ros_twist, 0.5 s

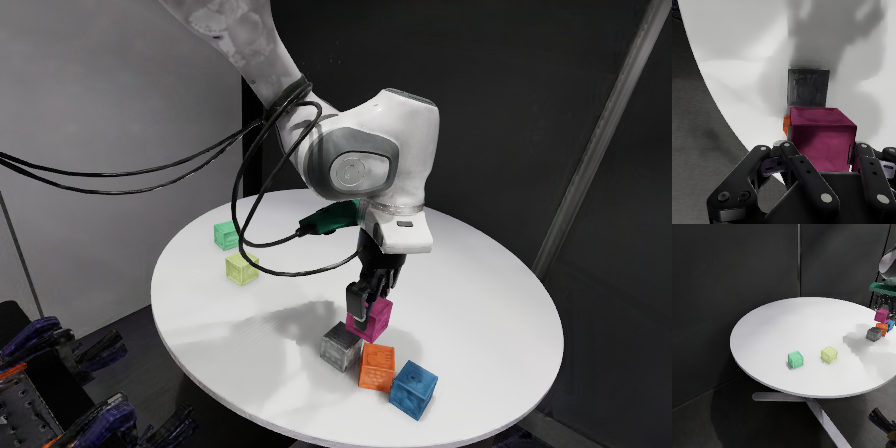R 525 -300 123, 0 0 -100, 100 2 0, 49. Camera 105 -494 517, 74 50 -45, 60 -79 11

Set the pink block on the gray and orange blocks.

twist: {linear: {x: -0.003, y: 0.002, z: -0.069}, angular: {x: 0.00, y: 0.00, z: 0.00}}
gripper: {position: 0.009}
